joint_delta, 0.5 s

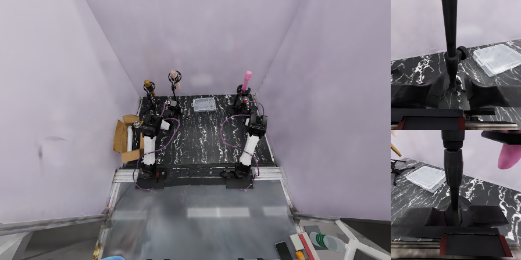R joints -17 134 72 58 -52 2, 562 -332 78, 81 58 -5, 58 -81 -8, 16. L joints -14 130 62 67 2 0, 563 162 77, 96 -27 -1, -27 -96 0, 54. Camera -197 -22 977, 50 2 -87, 1 -100 -2

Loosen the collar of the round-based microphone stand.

R499503507547500494484 L500500500500500500501
